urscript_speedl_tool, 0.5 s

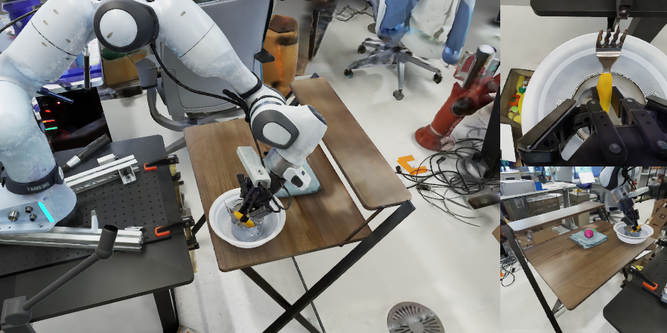R -16 905 773, -53 82 -22, -35 3 94, 20. Camera 984, 0 68 73, 100 0 0

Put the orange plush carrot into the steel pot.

speedl(in_tool([-0.004, -0.001, 0.007, -0.01, 0.01, 0.00]), a=5)
rq_move(255)
